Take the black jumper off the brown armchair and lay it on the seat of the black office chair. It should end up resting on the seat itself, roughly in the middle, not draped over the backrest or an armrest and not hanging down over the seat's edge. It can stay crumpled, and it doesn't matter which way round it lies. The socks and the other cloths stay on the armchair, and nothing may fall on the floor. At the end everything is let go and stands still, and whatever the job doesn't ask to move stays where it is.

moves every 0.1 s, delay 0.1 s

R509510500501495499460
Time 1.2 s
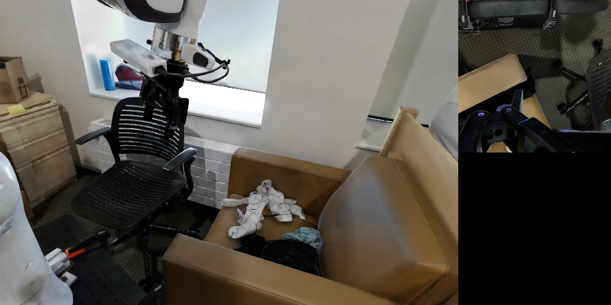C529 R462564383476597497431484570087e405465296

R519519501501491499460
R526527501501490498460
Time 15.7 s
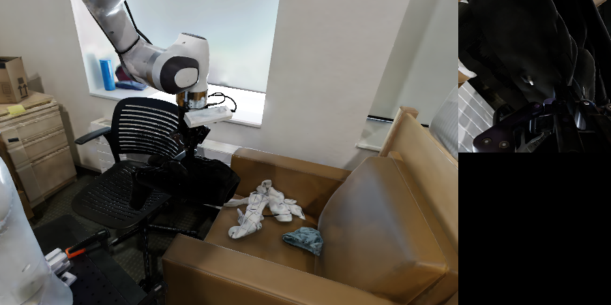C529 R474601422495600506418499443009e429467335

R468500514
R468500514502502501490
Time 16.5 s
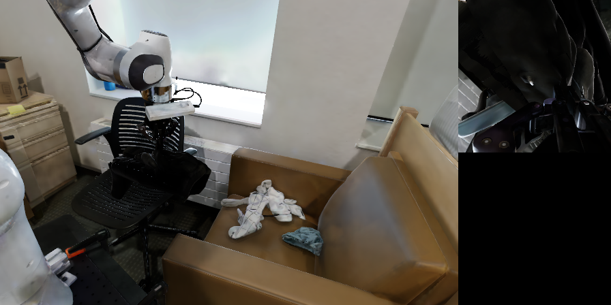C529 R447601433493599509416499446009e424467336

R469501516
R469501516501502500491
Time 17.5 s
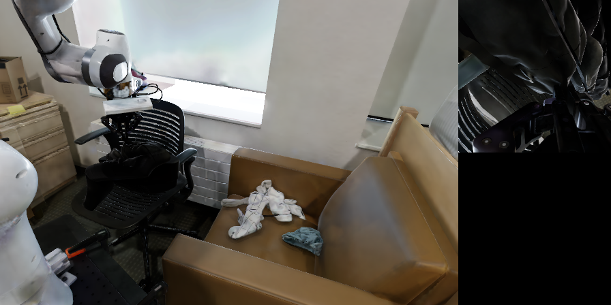C529 R413602447491599513413499451009e420469344

R471509522502502501490
R473511523
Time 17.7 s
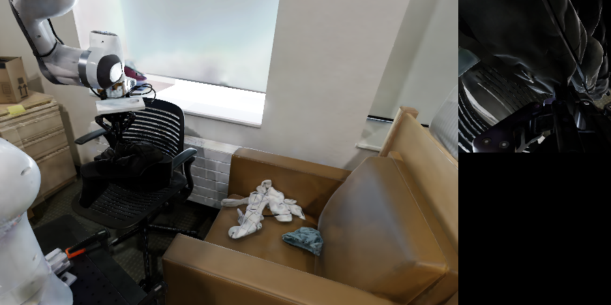C529 R407604451491599514412499452009e420471348

R477514524502501501490
R479516525502502502490
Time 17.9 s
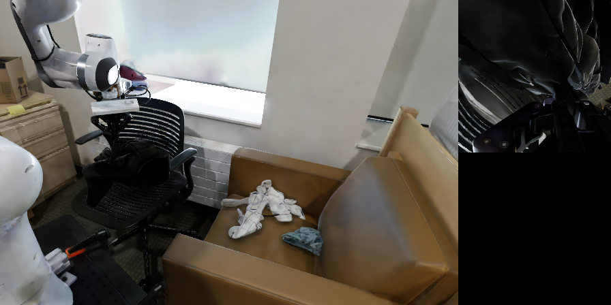C529 R401606455490598515412498453009e420473353

R483519527503502502490
R486522526503502502490
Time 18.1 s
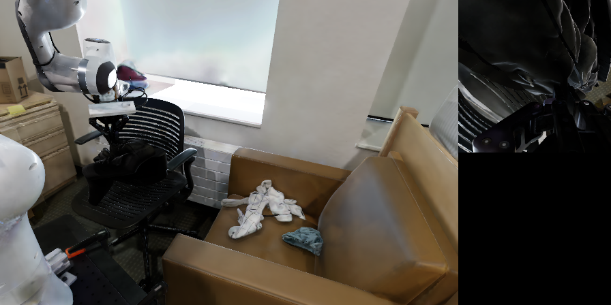C529 R397610460489598516411498454009e420477358

R490524527503502502490
R494525527503502502490
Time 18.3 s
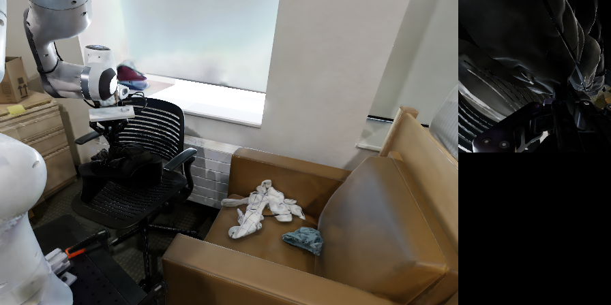C529 R394615464488598518411497455009e421481363

R496526527503502502490
R495526527503501502490
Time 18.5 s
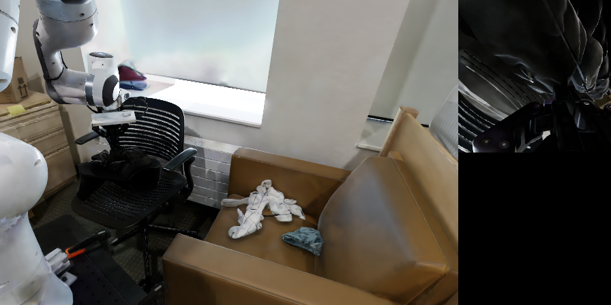C529 R394620469487597520410497457009e421485369

R494526526503501503490
R495526526502502503490
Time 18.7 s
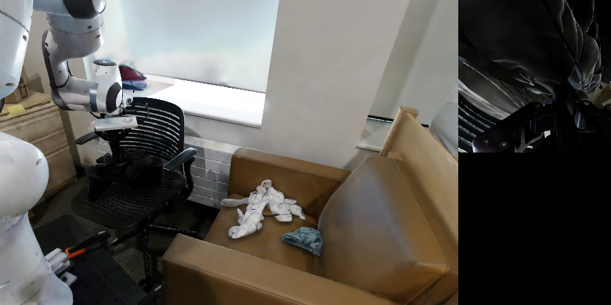C529 R392626474485596522410496457009e421491374

R495527526502502502490
R496527526502501501490
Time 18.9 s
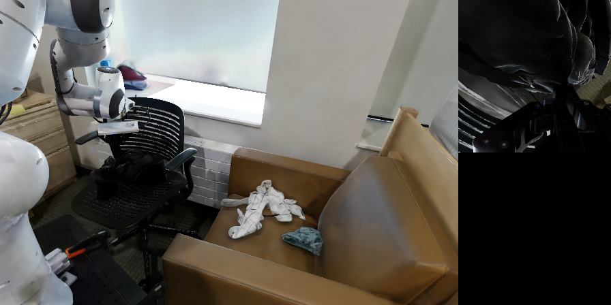C529 R391631479483596523409494459009e422496378

R496528526503501501490
R497529525503501502490
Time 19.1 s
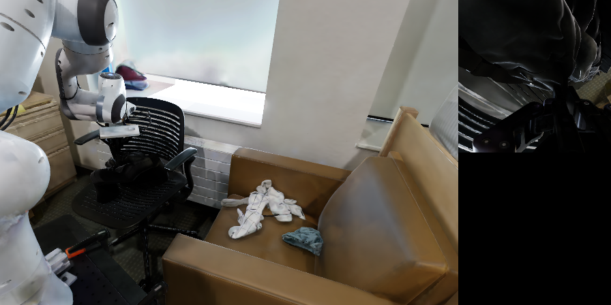C529 R390636484483595525409494460009e421502382

R494528524502501502490
R493527524502501502490
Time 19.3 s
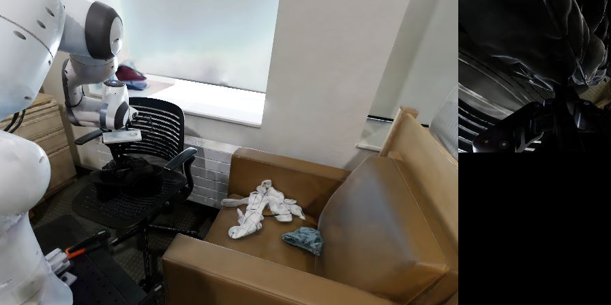C529 R390643488482595526408493460009e421509386

R493527525
R494528524502501501490
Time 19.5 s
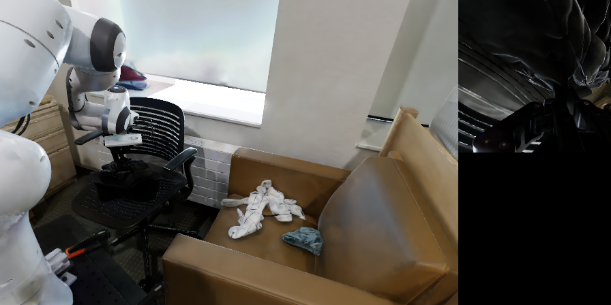C529 R388648493481594527408493461009e421516389

R494529524502502502490
R493529523502502502490
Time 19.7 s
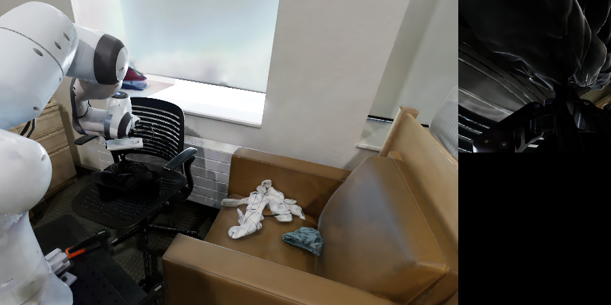C529 R387654497480594529408492461009e420523391

R496529517
R497525511
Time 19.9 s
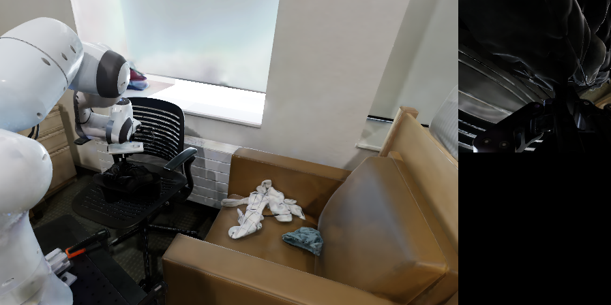C529 R386660501479593530408492463009e419531393

R498520507
R499512504
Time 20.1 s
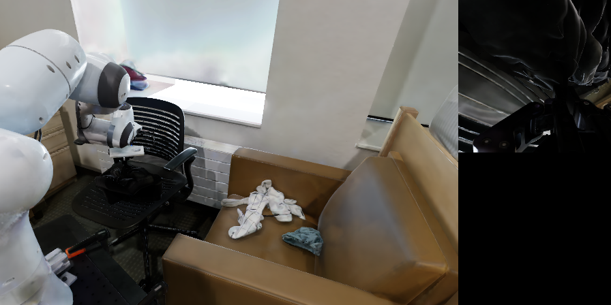C529 R386664503479593531408492463009e418536394

R498513501
R499514500
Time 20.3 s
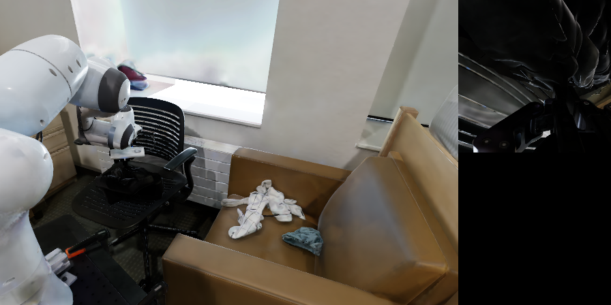C529 R385666504479593530408492463009e417539394

R499516500
R499513500
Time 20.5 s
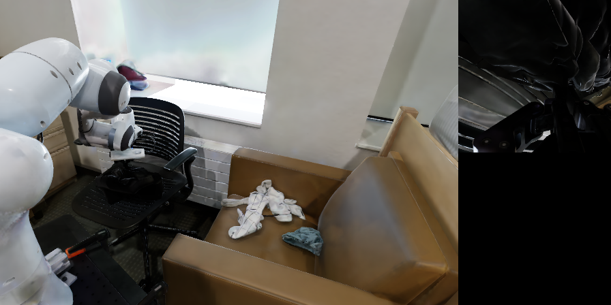C529 R385668504479593530408492463009e417541394

R499512499
R499513498
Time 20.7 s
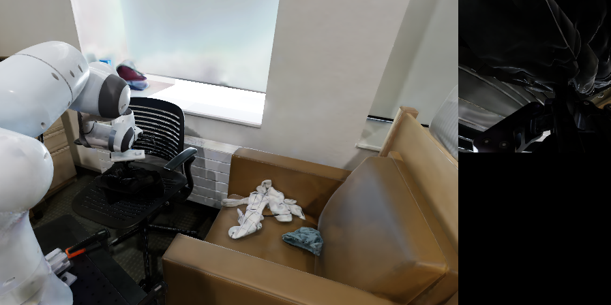C529 R386670504479593531408492463009e417543394

R497513498
R496513498
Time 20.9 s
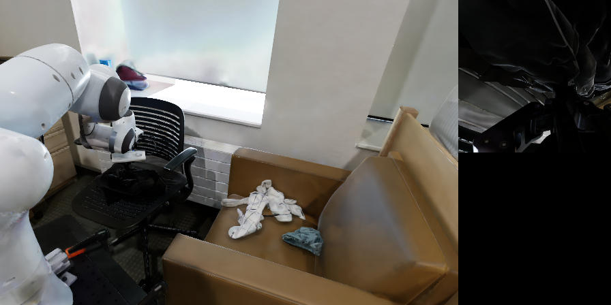C529 R386671504480593531408492463009e417544394

R496510498
R496508497
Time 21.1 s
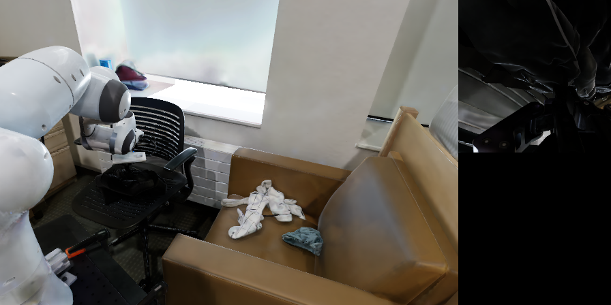C529 R386672505480593531407492463009e417545394

R495506497
R496505497
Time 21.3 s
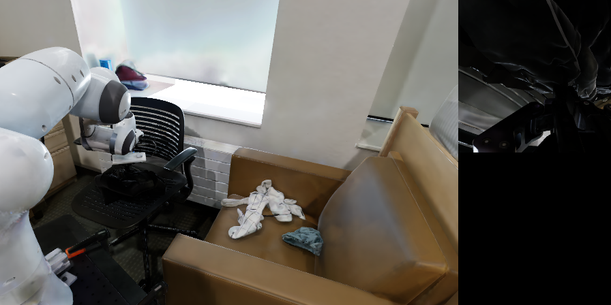C529 R386673505480593531407492463009e417546394

R496505497
R496505497
R496505498
R496505498
R496504498
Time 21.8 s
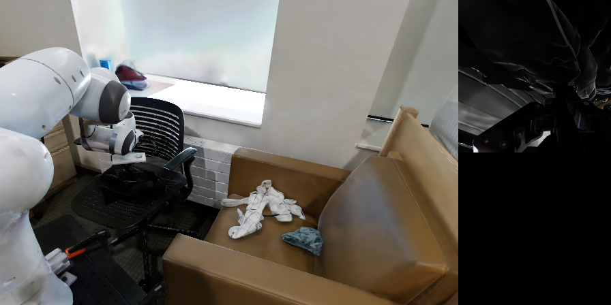C529 R386673504480593531408492463009e417546394

R497504498
R497504498
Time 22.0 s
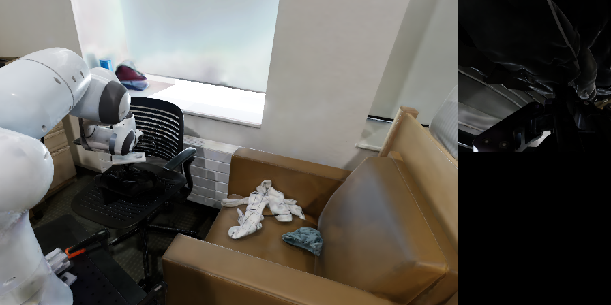C529 R386673504480593531408492463009e417546394

R497504498
R497503498
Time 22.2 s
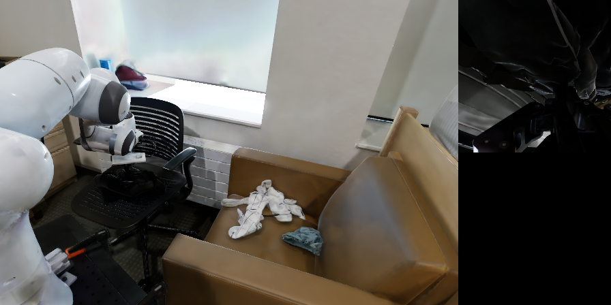C529 R386673504480593531408492463009e416546394

R497502498
R498502498
R498502498
R498502498
R498502498
R498502498
R498502498
R498502499
R498502499
R498502499
R498501499
R498501499
R499501499
hold
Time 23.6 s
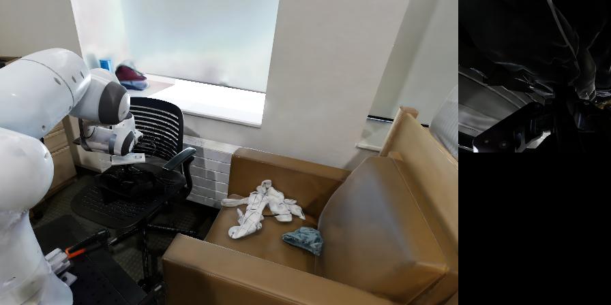C529 R385674504480593530408492463009e416546394

hold
R500501499501500501527
R500500499501500501527
